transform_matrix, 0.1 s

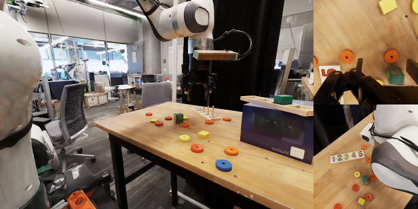R 570 45 118, -1 0 -100, -88 47 1, 66. Camera 62 -304 232, 63 75 -21, 76 -65 -3
matrix: -0.474 -0.880 -0.010 0.570 -0.880 0.474 0.004 0.045 0.002 0.011 -1.000 0.118; gripper: 0.066

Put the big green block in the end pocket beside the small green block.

matrix: -0.482 -0.876 -0.005 0.569 -0.876 0.482 -0.001 0.102 0.004 0.004 -1.000 0.099
